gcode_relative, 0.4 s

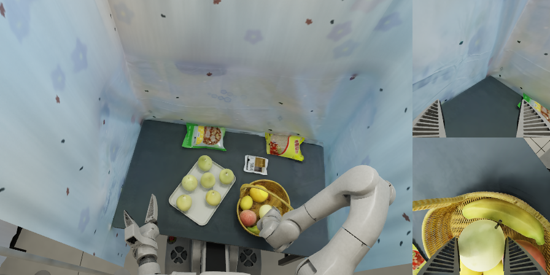R 325 -220 95, 44 -12 -89, -63 66 -40, 73. L 306 318 236, 88 31 -37, 44 -83 34, 119. Camera -4 53 1374, 48 1 -87, 4 -100 1

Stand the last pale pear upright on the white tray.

T1 G91 G1 X2.4 Y58.7 Z25.8 A10.0 B9.9 C-22.6 S61.6
